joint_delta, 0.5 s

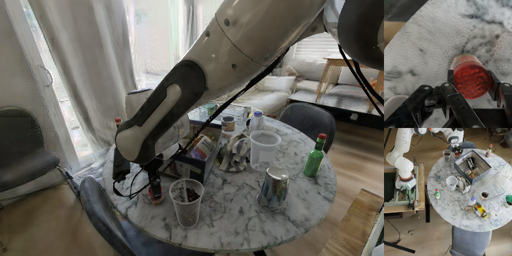R joints 55 40 -27 -102 24 136 126, 560 331 40, -1 0 -100, 93 -36 -1, 45. Camera 117 507 506, 71 -54 -45, -61 -79 -3

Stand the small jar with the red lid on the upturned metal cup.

R500489496495496497498460
